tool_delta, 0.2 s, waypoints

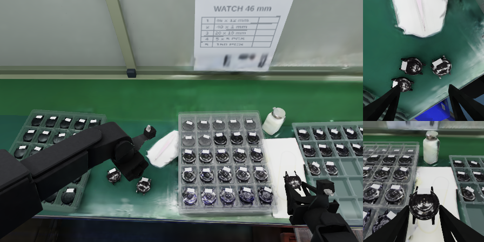R 293 613 181, -7 46 88, 100 2 7, 43. L -165 625 248, 3 100 -1, 69 -3 -72, 69. Camera 670, -2 84 55, 100 3 0

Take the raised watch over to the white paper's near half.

R474524508496497499495 L479474509503499505501
